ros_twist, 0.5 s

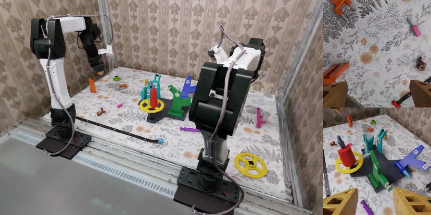R 270 -205 276, 42 79 -45, 89 -46 1, 39. L 332 354 182, 13 -12 -98, -69 -72 0, 72. Camera -405 -304 598, 76 31 -58, 38 -92 0

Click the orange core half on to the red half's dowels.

right_twist: {linear: {x: 0.000, y: 0.000, z: 0.000}, angular: {x: 0.00, y: 0.00, z: 0.00}}
right_gripper: {position: 0.040}
left_twist: {linear: {x: 0.038, y: 0.137, z: -0.027}, angular: {x: 0.01, y: 0.00, z: 0.19}}
left_gripper: {position: 0.071}
